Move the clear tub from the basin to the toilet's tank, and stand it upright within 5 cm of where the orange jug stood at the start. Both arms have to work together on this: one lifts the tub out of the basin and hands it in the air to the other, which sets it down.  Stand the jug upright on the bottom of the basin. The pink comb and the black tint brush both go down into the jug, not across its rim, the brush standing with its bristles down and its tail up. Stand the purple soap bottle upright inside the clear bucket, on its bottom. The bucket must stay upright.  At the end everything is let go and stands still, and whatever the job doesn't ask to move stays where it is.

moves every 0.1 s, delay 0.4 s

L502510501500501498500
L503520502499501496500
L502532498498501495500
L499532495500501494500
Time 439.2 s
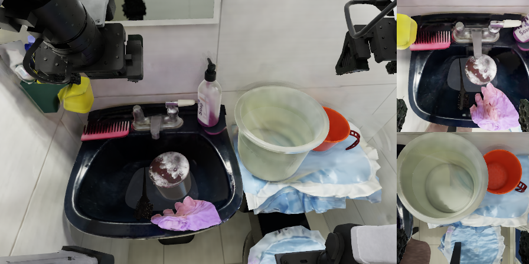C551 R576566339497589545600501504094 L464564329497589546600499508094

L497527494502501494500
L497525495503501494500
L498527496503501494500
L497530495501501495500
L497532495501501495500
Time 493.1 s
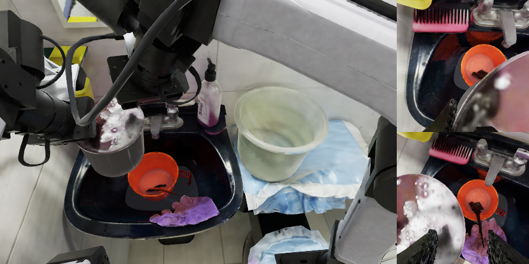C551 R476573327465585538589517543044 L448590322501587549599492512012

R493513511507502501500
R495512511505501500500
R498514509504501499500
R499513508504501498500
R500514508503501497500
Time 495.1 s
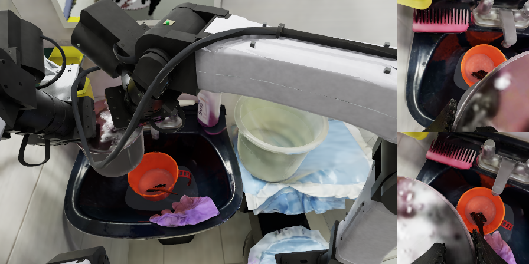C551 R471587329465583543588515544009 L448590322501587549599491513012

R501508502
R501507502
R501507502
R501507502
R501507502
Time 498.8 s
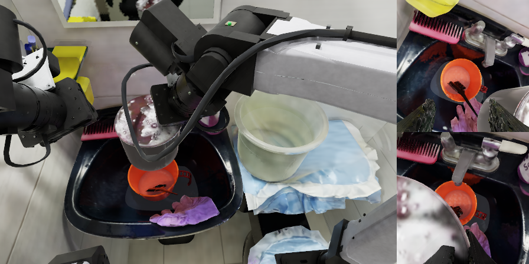C551 R494588332472584547593513533009 L449582322504580560586466539047

R529517501497501497493 L488523504499485497500
R528516501496501498493 L487521505500484497500
R531518501496501497493 L486523505501483497500
R538521501494501497493 L485527504501481497500
R529520501495501497493 L485522503500483499500
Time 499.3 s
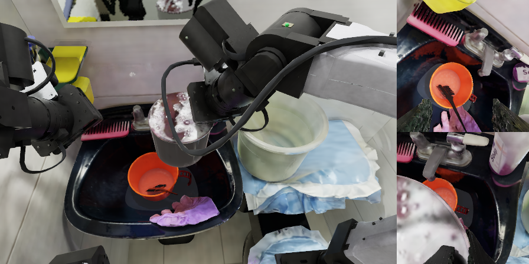C551 R507588334474584549595513528009 L449586324504577563576457549052

R528519501495500497493 L485521505500483499505
R529521501494500497493 L486521506501482498505
R535522502493500497493 L486526505501481497500
R527521501494500497493 L486523503500484499500
R526520502494499498493 L485521504501483499500
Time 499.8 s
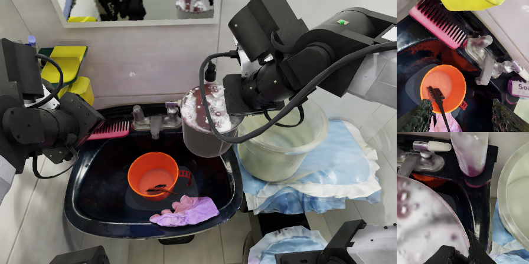C551 R522587338477583551597514521009 L448591327501575567562447558055

R526520503493499498493 L485521506502482498500
R532520506493500499493 L486525506502481497500
R524520504493500499493 L486522504501484499500
R523520503493499499493 L486521505501483499508
R523520505493498500493 L485522506502482498508
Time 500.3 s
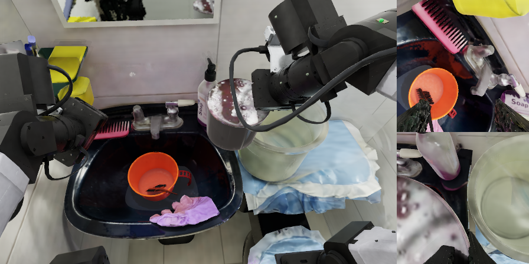C551 R535587341481582553598513515009 L448595328498573569549441564056

R529520508493500501493 L486526507502481497505
R523520506493500501493 L485525505500483499500
R521519507493499501493 L486524507500483498507
R521519510494499502493 L485526508501482498506
R526519514494500503493 L485531508501481497500
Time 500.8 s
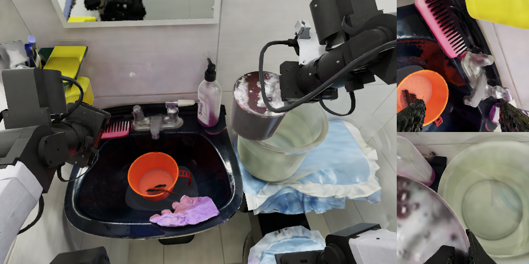C551 R553586347488582556599511504009 L447600331495570572532433567063

R521518514494500502493 L486529505500483498500
R520516517495499503493 L485527507500483498508
R521512520496499503493 L485526508501482498508
R527510523497500504493 L486531509501481497500
R522511520497500504493 L486529505500483498500
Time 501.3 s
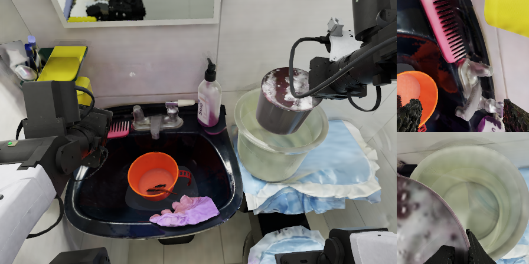C551 R567588350494583555599510496009 L447606335491568573516428568071

R521512520498500504493 L485527505501482498507
R522513521498499505493 L485526506502482498507
R528512525498501505493 L486531507501481497500
R524512523499500504493 L486529503500483498500
R523514523499500504493 L486528503500483499508
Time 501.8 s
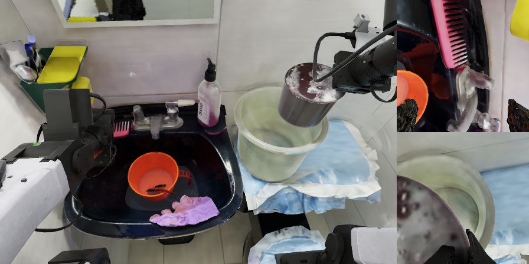C551 R579588354499584555599509489009 L446611339488566574501425567079

R524516523499499505493 L486529502500482499508
R530517526499500505493 L486534502499482498500
R524517523499500505493 L486531498498484499500
R523518523499499505493 L486528496498485501505
R524520524500499505493 L487526494497487502505
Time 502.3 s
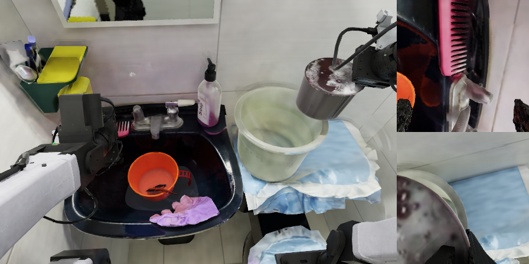C551 R594588360503584554598509481009 L446618344484565574483424563089

R531522526500500506493 L488530492495488503500
R525523523499500505493 L487529489494490504500
R524525523500499505493 L487525487493492505500
R524527524500499505493 L487522485493494506500
R530530526501500505493 L488521484492495507500
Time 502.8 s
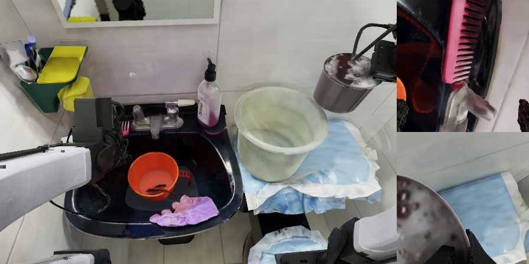C551 R607590365507584554596508474009 L446623347482566573473425560093

R526529523501500505493 L488521484492495507500
R521537522501499505493 L488521484492495507500
R516543522502498505493 L487521484492495507500
R516548524502498504493 L488521484492495507500
R511557520502498505493 L489518486493495507500
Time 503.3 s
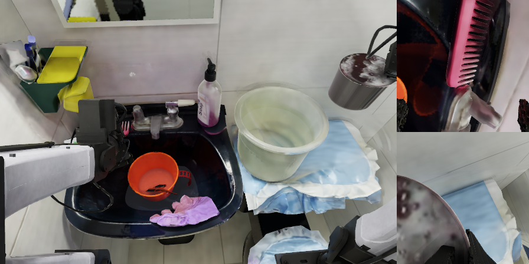C551 R621594370511584554594508468009 L446624347481566573471426560093

R504566514501498505493 L490511490496496506500
R497573509500497506493 L493504495498497504500
R494562508499497506493 L495501498499499503500
R492560508500497506493 L498499500
R491559508501497505493
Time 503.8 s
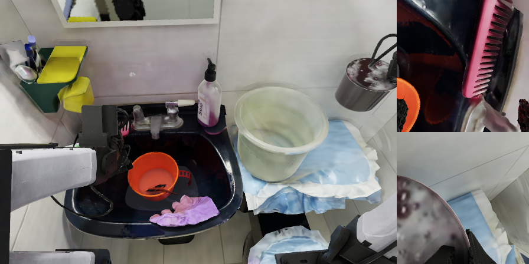C551 R629606375514581556594507466009 L444630344476570567472429564093

R489567506501497506493
R488562504499497507493
R484563500497498508493 L501500500
R479560498497498508493
R477560496497498508493
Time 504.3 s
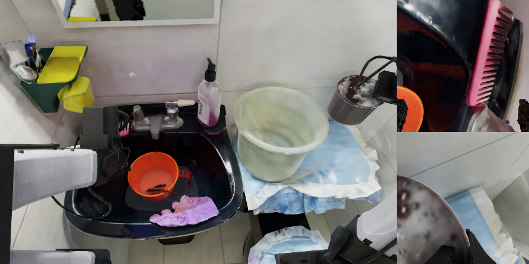C551 R630619376515581557594506466009 L443630343474570567473428564093

R476559495496498508493
R476556495496498509493 L501501500
R479550495496498508493
R480546494497498508493
R480544493496498508493
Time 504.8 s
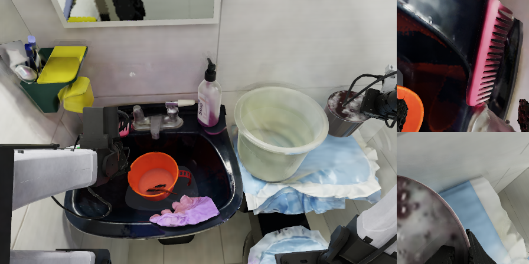C551 R627634374513583555594508466009 L443630343474570567473428564093

R479543492496498508493
R479543493495498508493
R479543492495498508493 L501501499
R480543492495498508493 L502501500
R481543490495499508493 L502501499499501499500
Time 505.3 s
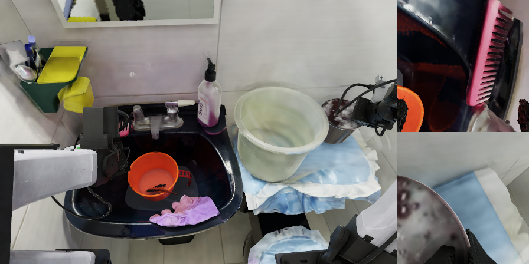C551 R627639374513583555594508466009 L443630343474570567473428564093

R481540490495499508493
R481537490495499508493
R481535490495498508493
R481534490495498508493
R481534490495498508493
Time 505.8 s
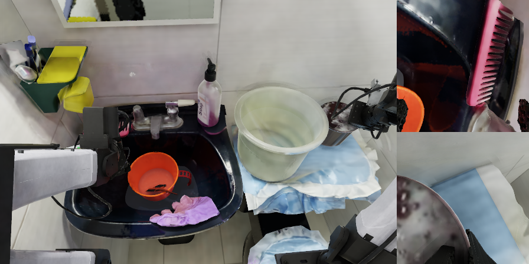C551 R626643375513583555594508466009 L443630343474570567473428564093

R481531490495498508493
R485520493496498506493
R491507498499498504493
R495506497
R496506497
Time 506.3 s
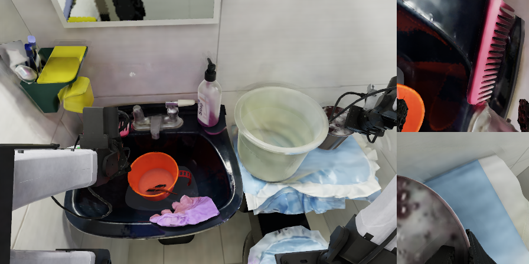C551 R623650373509585552593511466009 L443630343475570567473429565093

R498505496
R499504496
R499504496
R499504496 L499498502
R499503496 L499498502
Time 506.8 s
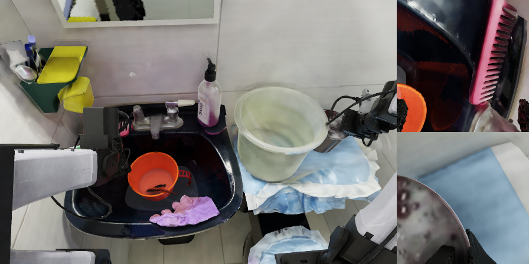C551 R622650373506585553593514467009 L443630343475571566473429565093

R499503496 L499498502
R499503496 L500498502
R500503497 L500498502
R499503497 L500498502
R499503497 L500498502
R499503497 L500498502
R500503497 L500498502
R500503497 L500498502
R499503497 L500498502
R500503497498500500517 L498504506497497499500
R500503497498500500517 L496510510493493498500
R499504497498500500531 L494519516488490497500
R499501498499501500519 L492528515484488497500
R498490492498500501511 L491531514484488497500
R495481485497499502500 L490531512485488498500
R494467481497498502500 L491527503489490499500
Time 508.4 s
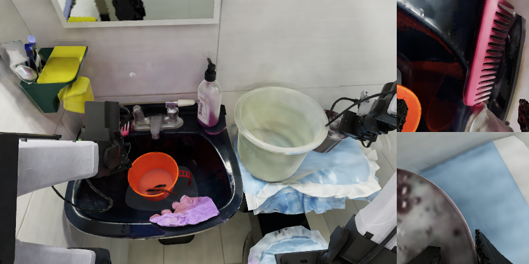C551 R621652372505586551593514467037 L443632349475575562470434568093

R496450482501497500500 L493523496492493501500
R497440484503497500500 L494520490495494502500
R500452489504498500500 L494517490496495502500
R498456488503497500500 L494515488495495502500
R495456487503495500500 L493514485494496502500
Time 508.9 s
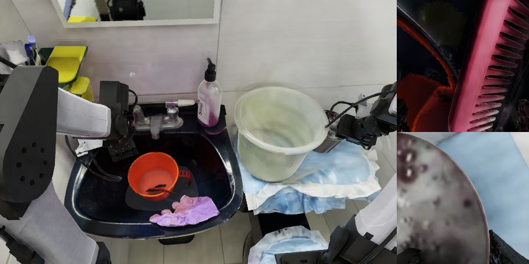C551 R617649367501589545594515469043 L443639357474582552463442573093

R494446486505493500500 L494516482492496502500
R497449491507495499500 L494516481492496502500
R497447491507494499500 L495517480491496502500
R496447491507494499500 L494517479491496502500
R495441490507493499500 L494517478490496502500
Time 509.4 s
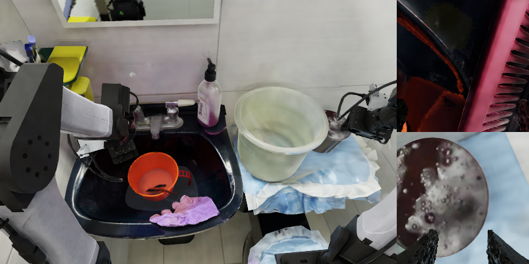C551 R615635361497589546595516475043 L443640356474583550463444574093

R498444494508494498500 L494516479491496502500
R495442495509494497500 L495516479491496502500
R491444493509494497500 L494515480491496502500
R488440491509493497500 L494515480491496502500
R492447495509495497500 L495515481492496502500
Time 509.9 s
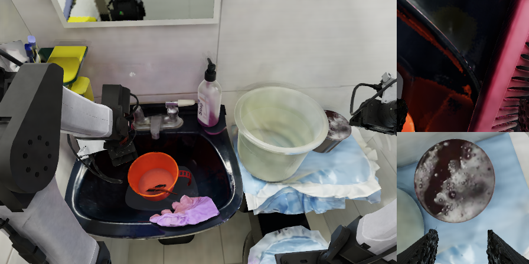C551 R613621357493587549597517483043 L443642354474585547463447576093

R486449498510495497500 L494514482493496502500
R478453499510494497500 L494514483493496502500
R472452499510493497500 L495514483493496502500
R463454503511493496500 L496514480493497502500
R459460506511494496500 L497514477493497502500
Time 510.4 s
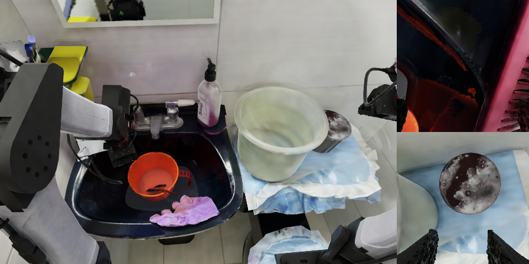C551 R609607354491585553598516492043 L443642353474585546463447576093

R459466507510496497500 L498514475494498502500
R460474505508498498500 L499514472494498502500
R464478505508499497500 L499513469493498502500
R465477506509499496500 L501513468492499502500
R481478506509502496500 L501513470492499501500
